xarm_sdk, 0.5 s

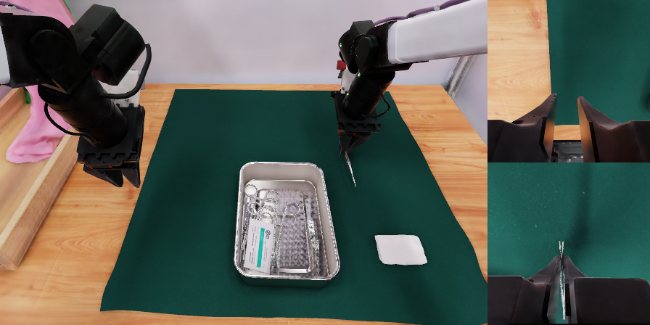R 439 -206 34, 31 5 -95, 0 -100 -5, 4. L 267 183 126, 38 -2 -93, 0 -100 2, 25. Camera -69 -10 494, 71 2 -70, 2 -100 -1
right.set_servo_cartesian([439.4, -206.4, 34.1, -176.9, -17.8, -1.0])
right.set_gripper_position(40)
left.set_servo_cartesian([266.6, 182.9, 126.2, 178.6, -22.2, 0.6])
left.set_gripper_position(249)

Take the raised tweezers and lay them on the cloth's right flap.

right.set_servo_cartesian([445.1, -219.1, 17.4, -180.0, -18.8, -1.1])
right.set_gripper_position(0)
left.set_servo_cartesian([264.9, 187.6, 120.3, 180.3, -21.1, 0.0])
left.set_gripper_position(261)
